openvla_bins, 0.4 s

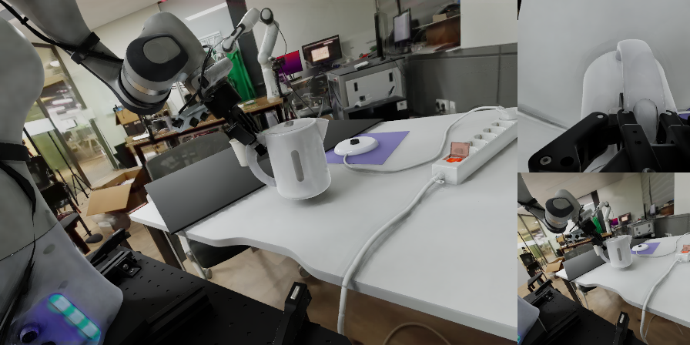R 7 -58 601, 64 74 21, 19 -41 89, 19. Camera 307, -29 -89 -34

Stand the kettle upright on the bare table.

131 138 132 129 128 128 0
